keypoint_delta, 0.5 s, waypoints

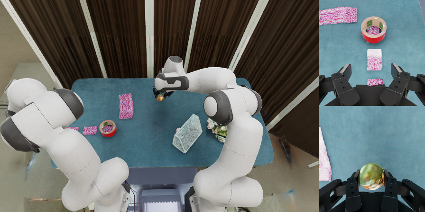R 33 1012 745, -21 98 -3, 98 22 2, 40. L -484 959 558, 53 85 2, 4 0 -100, 72. Camera 1131, 2 83 55, 100 -3 0

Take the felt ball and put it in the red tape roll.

R388489418425432502337435500 L635484525548461502547461502
